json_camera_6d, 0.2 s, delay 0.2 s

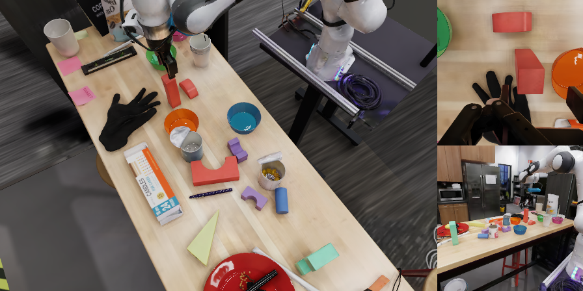R -165 -242 1001, 1 45 89, 52 76 -39, 66. Camera 976, 0 -45 -89
{"arm": {"position": [-0.165, -0.242, 1.001], "rotation": [0.854, -0.469, 0.226, 0.520, 0.760, -0.389], "gripper": 0.066}}

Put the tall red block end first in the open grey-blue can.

{"arm": {"position": [-0.166, -0.240, 1.012], "rotation": [0.845, -0.479, 0.237, 0.534, 0.754, -0.381], "gripper": 0.066}}
